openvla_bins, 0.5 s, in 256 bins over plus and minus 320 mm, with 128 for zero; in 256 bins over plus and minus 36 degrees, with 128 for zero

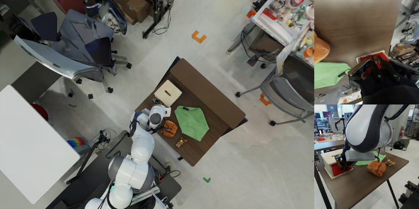R 18 -10 1467, 8 -28 96, -62 -76 -17, 22. Camera 1517, 0 -12 -99

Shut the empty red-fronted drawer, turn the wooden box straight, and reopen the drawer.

125 131 128 129 130 127 0
